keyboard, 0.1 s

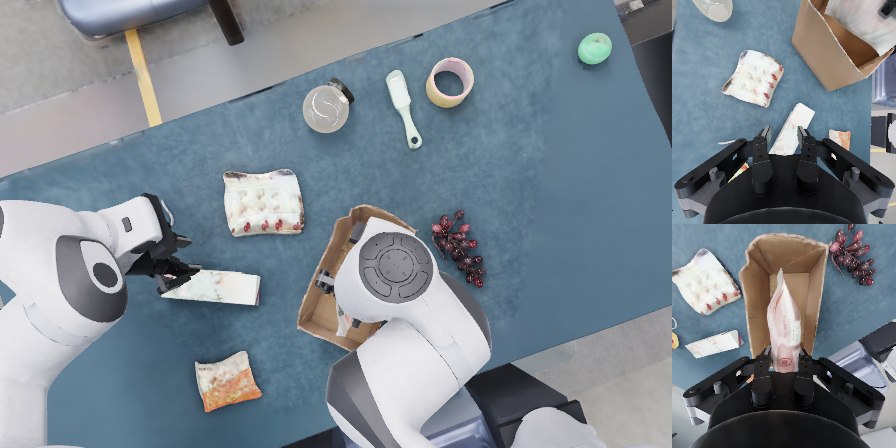R 32 746 -67, -7 98 -18, 93 0 -37, 37. L -253 788 3, 35 93 -7, 43 -22 -88, 42. Camera 952, 0 100 7, 100 0 0

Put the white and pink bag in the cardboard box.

R> f10 x1 L> d1 f5 w8 i1 e2 j1
